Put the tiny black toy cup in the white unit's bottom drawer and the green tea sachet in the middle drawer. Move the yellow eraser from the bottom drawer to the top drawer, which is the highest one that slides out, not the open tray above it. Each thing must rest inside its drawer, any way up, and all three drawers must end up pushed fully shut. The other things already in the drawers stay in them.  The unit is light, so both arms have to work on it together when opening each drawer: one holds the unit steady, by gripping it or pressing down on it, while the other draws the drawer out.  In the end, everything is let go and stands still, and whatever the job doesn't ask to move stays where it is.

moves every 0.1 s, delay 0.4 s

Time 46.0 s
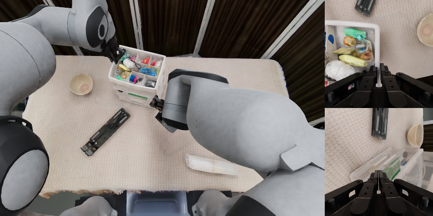C568 R488679327439568541444426538001e540545241 L448652366501600501404500528005e434552252

R501500505 L502508497
R501500505 L502508497
R501500504 L502508497
R501500504 L502508496
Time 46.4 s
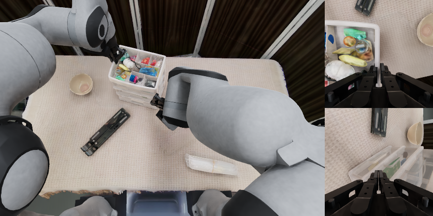C568 R488679329439568541444426538001e540546242 L448652366501600501404500528005e434552252

R501499504 L502509496
R501499503 L502508496
R501499503 L502508496
R501499503 L502508496
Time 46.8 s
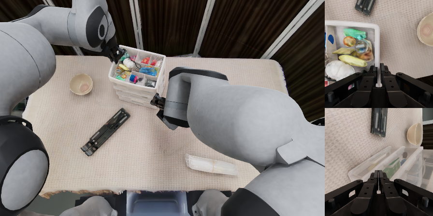C568 R488679329438567541444426537001e540546242 L448652366501600501404500528005e434552252

R501499503 L502508496
R501499503 L502508496
R501499503 L502508496
R501499503 L502508496
R501499503 L502508496
R510498493 L502508496
R518497483 L502508496
R524497478503497498499 L502508496
R526495473506493497499 L502508496
R519493476511486496499 L502504496
R512491479514482496499 L502499496
R508491483516479495499 L503498498498501500495
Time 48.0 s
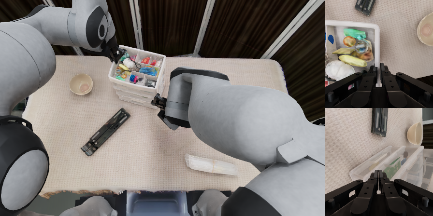C568 R490680329438567541444426538001e540546242 L448652366501600501404500528005e434552252

R506492486517478495499 L503497501498503500495
R506493487517477494499 L504497504498504501495
R506493488517477494499 L505497506498506501495
R506494488517477494499 L505497506498505501495
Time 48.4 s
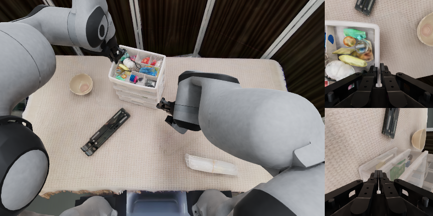C568 R496681325437567539437427526001e543545240 L448652366501600501404500528005e434552252

R506494488518477494499 L503497506498504501495
R506495490518477494499 L502500505498503501495
R506497491518477494499 L502503505498503501495
R507498494518477494499 L502506505498503501495
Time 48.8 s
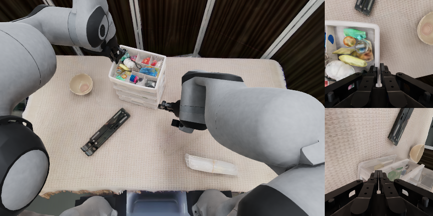C568 R497681324434566535430429501001e544545240 L449652366501600501405500530005e434552252

R507500497518477494499 L502509505498503501495
R508503500518478494499 L502509505498502501495
R508505504518478494499 L502509505498502501495
R508507509518478493499 L502509505498502501495
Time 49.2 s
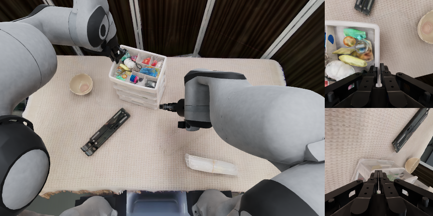C568 R499680324431566530428436475001e545545241 L449652366501600501405500531005e434552252

R508508512518477493499 L502509505498502501495
R507510516518477493499 L502509505498502501495
R508511518518477494499 L502509505498502501495
R508513522518477494499 L502509505498502501495
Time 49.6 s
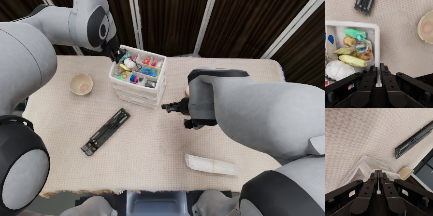C568 R501681325429565526432446450001e546545243 L449652366501600501405500531005e434552252

R509514525519477494499 L502509505498502501495
R510516530519478494499 L502509505498502501495
R509518534519478494499 L502509505498502501495
R509520539518478494499 L502509505498502501495
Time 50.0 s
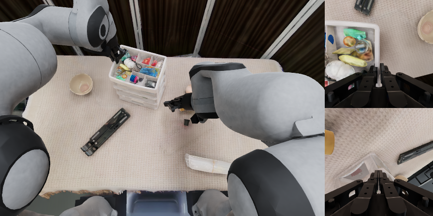C568 R504683329428566521442460429001e544547248 L449652366501600501405500531005e434552252

R507521540517478494499 L502509505498502501495
R505518534513482495499 L502509505498502501495
R501516530511485496499 L502508505498502501495
R499513526510487497499 L502508505498502501495e496506510
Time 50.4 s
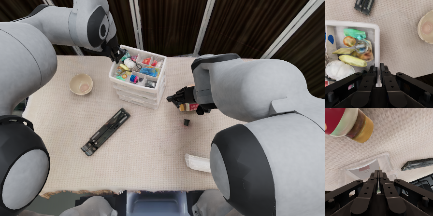C568 R508687338428568517456476413001e540551256 L449652366501600501405500531005e434552252

R497510523509488498499 L502509505498502501495e496506510
R497508520508490499499 L501509505
R497506517507491499499e501511514 L501509504
R497505513506492500499e502508511 L501509504
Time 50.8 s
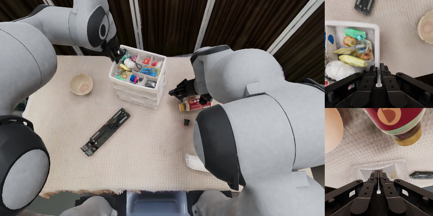C568 R510692348430570514470488405001e537558265 L449652366501600501405500531005e434552253

R494503511506493500499 L501508504
R491501509506493500499 L501508504
R488501508506493500499 L501508504
R487501507506492500499 L501508504
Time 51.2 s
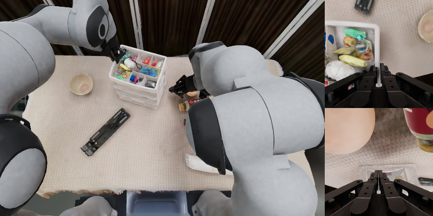C568 R511695353430571512477493403001e535562269 L450652367501600501405501532005e433552253

R488500505505493500499 L501508504
R491500504504495500499 L501508504
R493499502503496500499 L501508504
R494498501503497501499 L501508504
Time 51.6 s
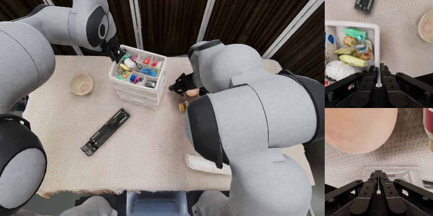C568 R510696356431571511481496402001e535563272 L450652367501600501405501532005e433552253

R494497500503497501499 L501508504
R494497500503497501499 L501508504
R494497500503498501499 L501508504
R496497500 L501508504
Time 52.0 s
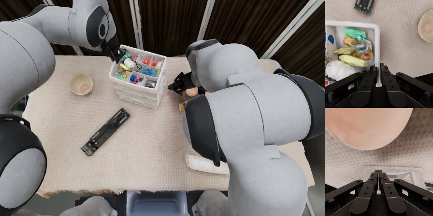C568 R509696357431572510483498401001e534565272 L450652367501600501405501532005e433552253

R498498500 L501508504
R500498500 L501508504
R500498500 L501508504
R500497500 L501508504
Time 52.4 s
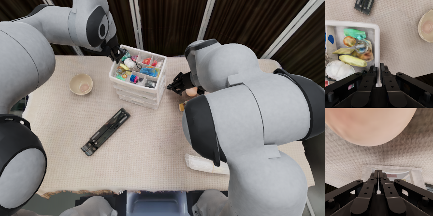C568 R508696357430571509486499401001e534565273 L450652367501600501405501532005e433552253

R499497500 L501508504
R499498500 L501508504
R499498500 L501508504
L501508504
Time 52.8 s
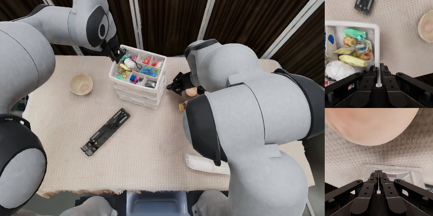C568 R508696357430571509487500401001e535565273 L450652367501600501405501532005e433552253

L501508504
L501508504
R501500498 L501508504
R501501498 L501508504
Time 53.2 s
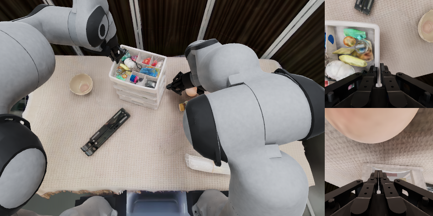C568 R507696357430571510486500401001e535565273 L450652367501600501405501532005e433552253

R501501498 L501508504
R501501498 L501508504
L501508504
L501508504
L501508504
L501508504
L501508504
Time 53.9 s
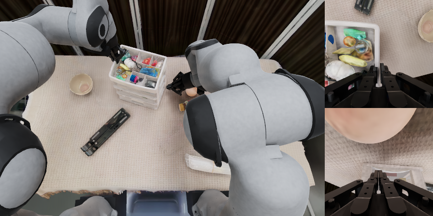C568 R508696357430571510486500401001e535564272 L450652367501600501405501532005e433552253

R494500501500499500499 L501505504
R488500501 L501502504
R487501504500498500499 L501499504
R488501506 L501496504
R494501510 L500496503
R499501513 L500496503
R502502515 L500496503
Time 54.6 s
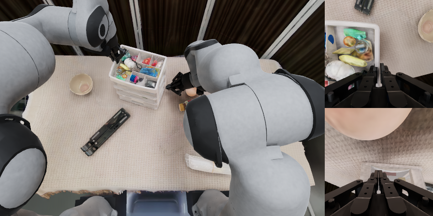C568 R506696357430570510486501401001e535564272 L450652367501600501405501532005e433552253

R503503516 L499496504498499501495
R504505514 L499496504
R504506511 L499496504
R503507510 L499496503
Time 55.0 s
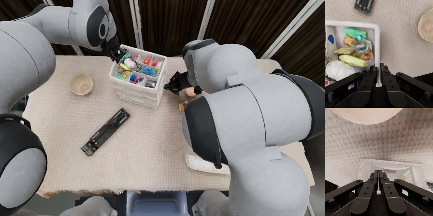C568 R504695357429570510488501401001e534564272 L450652367501600501405501532005e433552253

R503507510 L499496502
R503507510 L498500501
R503507510 L498503500
R503507509 L498503499
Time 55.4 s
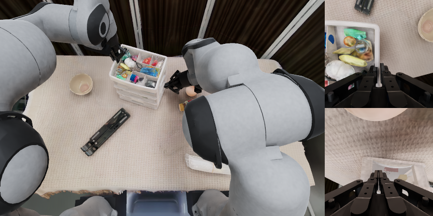C568 R504694358429570510487502401001e534564272 L450652367501600500405501532005e433553254

R502506505 L499506499
R501505501 L499509499
R500502497 L499509499
R500500497 L499509498
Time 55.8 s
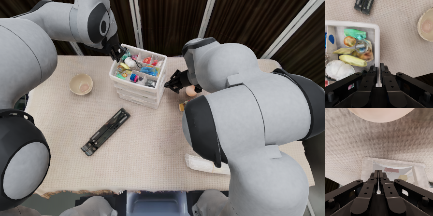C568 R504694359430570511487502401001e534565273 L450652368501600499405501532005e433553255

R500499497 L499509498
R500498497 L499509498
R500498497 L499509498
R500498497 L499509498
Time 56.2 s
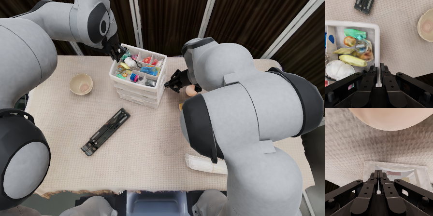C568 R505696361430571510487501401001e534566274 L450652368501600499405501532005e433553255

R500498497 L499509498
R500498497 L499509498
R500498497 L499509498
R500497497 L499509498
R499498497 L499509498
R499498497 L499509498
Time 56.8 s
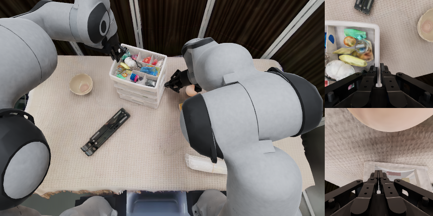C568 R505697361430571510487501401001e534566274 L450652368501600499405501532005e433553255

R499498497 L499509498
R499498498 L499509498
R499498498 L499509498
R500498498 L499509498
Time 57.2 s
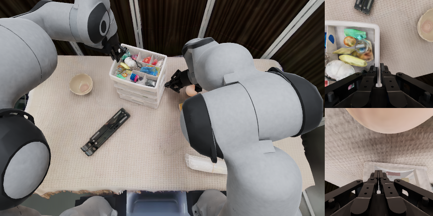C568 R505696360430571509487501401001e534566274 L450652368500600499405501532005e433553255

R500498498 L499509498
R501498498 L499509498
R501498498 L499509498
R500498498 L499509498
R500499498 L499509498
R500500498 L499509498
L499509498
L499509498
L499509498
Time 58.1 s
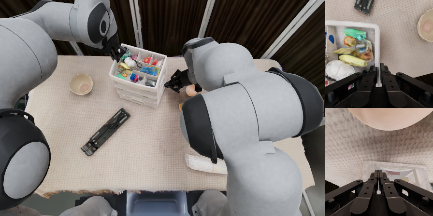C568 R505696360430571509488501401001e534566274 L450652368500600499405501532005e433553255

L499509498
L499509498
R498500501 L499509498
R495500501 L499509498
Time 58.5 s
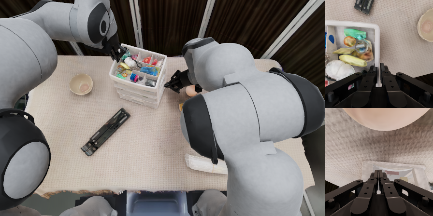C568 R505696360430571509487500401001e534566274 L450652368500600499405501532005e433553255

R493500501 L499509498
R492500501 L499509498
R493500502 L499509498
R496500503 L499509498
R496500503 L499509498
R496500503 L499509498
R494501496 L499509498
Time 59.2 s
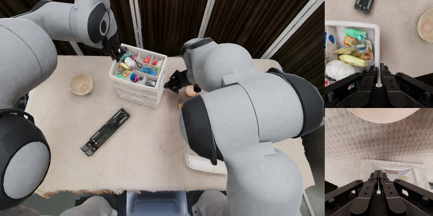C568 R504696359430571508488500401001e533566273 L450652368500600499405501532005e433553255

R492501490 L499509498
R490501483 L499509498
R489501479 L499509498
R488501477 L499509498
R488501476 L499509498
R490501483 L499509498
R491501484 L499509498
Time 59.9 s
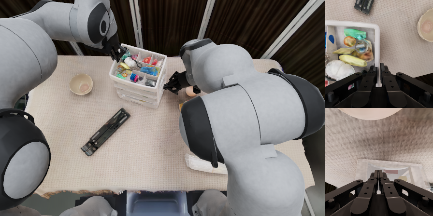C568 R503696357430571508488499401001e533565272 L450652368500600499405501532005e433553255

R492501486 L499509498
R492501487503499500499 L499509498
R493501490503499500499 L499509498
R493501492503499500499 L499509498
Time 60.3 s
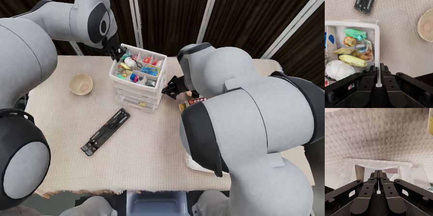C568 R501696351430571507487498401001e533562269 L450652368500600499405501532005e433553255

R494501492503499500499 L499509498
R494501492504499501499 L499509498
R493501491504499501499 L499509498
R494501492503500501499 L499509498
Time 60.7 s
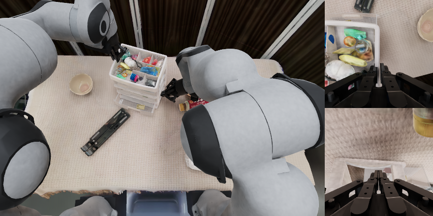C568 R499696347430571507487497401001e533561267 L450652368500600499405501532005e433553255

R494501494503500500499 L499509498
R495501497503499500499 L499509498
R496501499503499500499 L499509498
R496501500503499501499 L499509498
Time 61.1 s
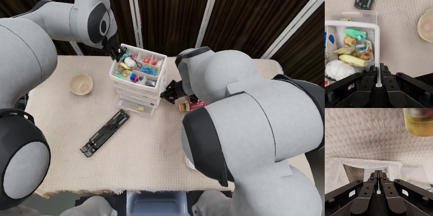C568 R499696345430571507488498401001e533560266 L450652368500600499405501532005e433553255

R496501500503499501499 L499509498
R496501500503500501499 L499509498
R496500500 L499509498
R496500500 L499509498
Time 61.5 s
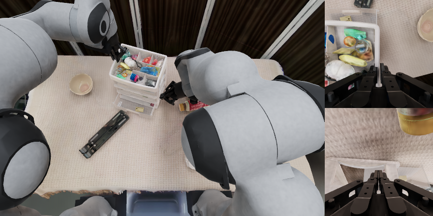C568 R498696344430571507488498401001e533559266 L450652368500600499405501532005e433553255

R496500500 L499509498
R497500501 L499509498
R497500501 L499509498
R497500501 L499509498
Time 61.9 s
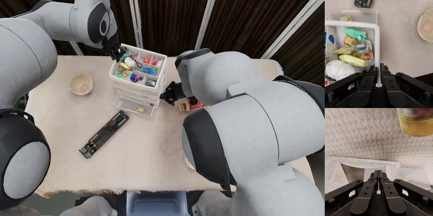C568 R498696343430571509488500401001e533559265 L450652368500600499405501532005e433553255

R497500501 L499509498
R510500498 L499509498
R524499495 L499509498
R533498493 L499509498
R540497493 L499509498
R532491488495503499499 L499509498
R521485482490506498499 L499509498
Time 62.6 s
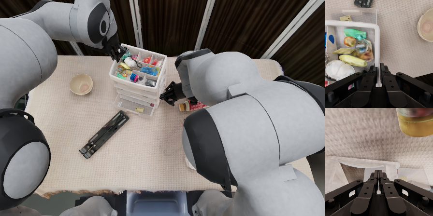C568 R498696343430571509488501401001e533559265 L450652368500600499405501532005e433553255

R509479474485510496499 L499509498
R502475469481513494499 L499509498
R500473467479515492499 L499509498
R500472465478517491499 L499509498
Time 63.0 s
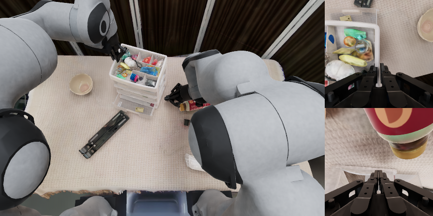C568 R505697341431572510486500401001e536558264 L450652368500600499405501532005e433553255

R499472465477518491499 L499509498
R499473465477519491499 L499509498
R496474466478519491499 L499509498
R494475466478519491499 L499509498
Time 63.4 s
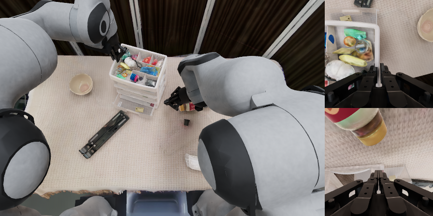C568 R504691333435576504475484404001e538553257 L450652368500600499405501532005e433553255

R487476467479519491499 L499509498
R482478468479520491499 L499509498
R489484478485515492499 L499509498
R484487482487515492540 L499509498
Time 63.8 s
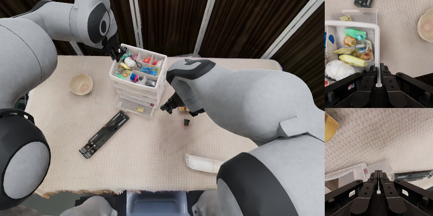C568 R499684323441581497459467415001e541547247 L450652368500600499405501532005e433553255

R480489484487516492540 L499509498
R481491486488515492540 L499509498
R475494490490516491538 L499509498
R470496495491518490529 L499509498
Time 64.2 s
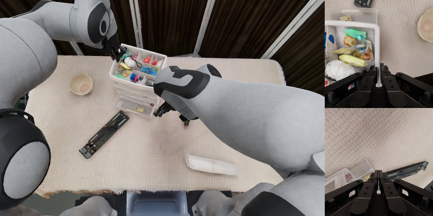C568 R492678314446583490445456429003e545544239 L450652368500600499405501532005e433553255

R469498498493518491519 L499509498
R466502506495520490510 L499509498
R464506515497523488500 L499509498
R475508518498518490500 L499509498
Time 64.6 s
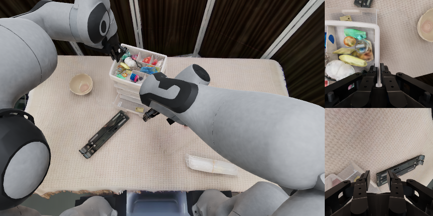C568 R482675309449585488434453442037e545544236 L450652368500600499405501532005e433553255

R480514524499519489500 L499509498
R485518529500521487500 L499509498
R491521534501525485500 L499509498
R492522534502526485500 L499509498
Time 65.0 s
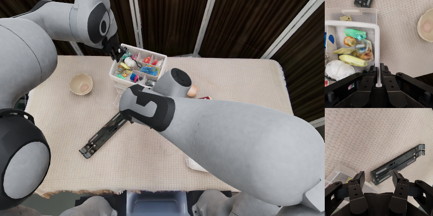C568 R471674307454589493422456456051e542544235 L450652368500600499405501532005e433553255

R497522534503526485500 L499509498
R502522534503527485500 L499509498
R509520535503527485500 L499509498
R513518534503525486500 L499509498
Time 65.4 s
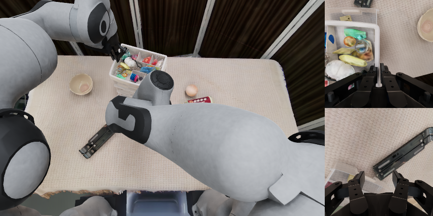C568 R466677312463593502411466471051e536545237 L450652368500600499405501532005e433553255

R513515531502520488500 L499509498
R513513528502518489500 L499509498
R513511526502516490500 L499509498
R511509524502515490500 L499509498
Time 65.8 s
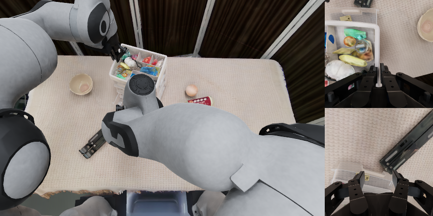C568 R465681317478597511403478492051e529548239 L450652368500600499405501532005e433553255

R510508524502514490500 L499509498
R508505522502511492500 L499509498
R509504523503511492500 L499509498
R510503523503511491500e457524478 L499509498
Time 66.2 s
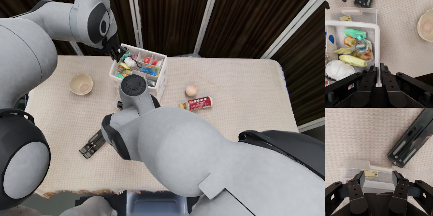C568 R467684321487598515401486506051e522550237 L450652368500600499405501532005e433553255

R510501522502510492500 L499509498
R508499521502508493500 L499509498
R506498519502505495500e476515489 L499509498
R506496517502505496500e482512492 L499509498
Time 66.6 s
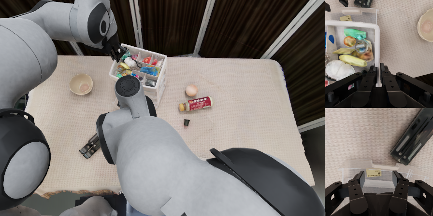C568 R469686322493598516401491514051e513553232 L450652368500600499405501532005e433553255

R505495515502504497500 L499509498
R505495514502503497500 L499509498
R504495512501502497500 L499509498
R502497508 L499509498
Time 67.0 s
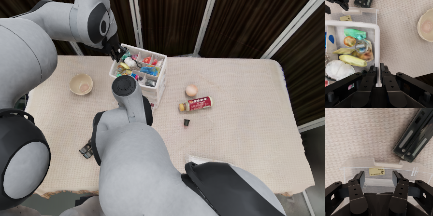C568 R469687324497599517402494519051e507557229 L450652368500600499405501532005e433553255

R501499504 L499509498
L499509498
R500502498 L499509498
R501501498 L499509498
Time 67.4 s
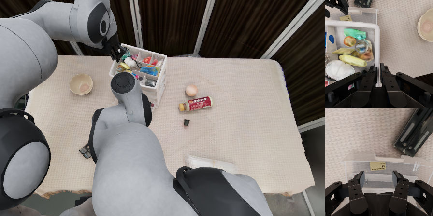C568 R471686327500598518402496521051e505558228 L450652368500600499405501532005e433553255

L499509498
L499509498
L499509498
R501507502 L499509498
